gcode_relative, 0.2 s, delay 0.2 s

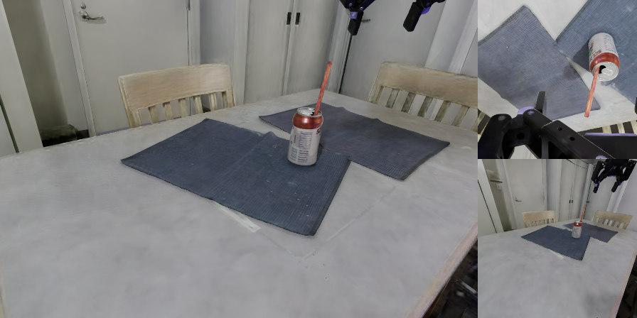R 437 7 294, 29 -30 -91, 55 83 -10, 89. Camera 192 509 328, 66 -59 -47, -65 -76 5

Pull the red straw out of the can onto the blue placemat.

G91 G1 X16.1 Y-0.1 Z-11.5 A-2.0 B-4.5 C-5.2 S88.6
